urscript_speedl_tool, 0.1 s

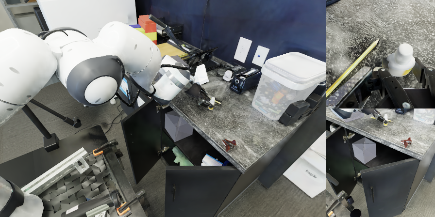R 245 572 668, 75 66 -5, -5 -1 -100, 41. Camera 984, 0 67 74, 100 0 0

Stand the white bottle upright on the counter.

speedl(in_tool([0.000, 0.000, 0.000, 0.00, 0.00, 0.00]), a=5)
rq_move(234)
